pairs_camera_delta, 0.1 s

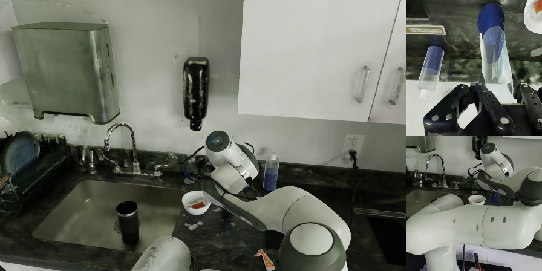R 90 138 1181, 14 36 92, -98 -8 18, 41. Camera 835, 0 -89 -45

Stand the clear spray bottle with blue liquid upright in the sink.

position x=-6 y=-4 z=-8 rotation rx=+0.0 ry=-1.6 rz=-0.8 grip=-40
